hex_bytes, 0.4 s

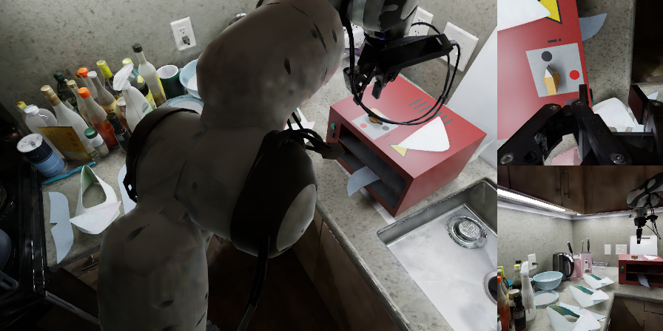R 222 527 592, -1 100 0, -94 -1 -34, 45. Camera 862, -8 79 61, 99 10 0

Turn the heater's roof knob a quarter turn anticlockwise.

8038067FA8008008007D5
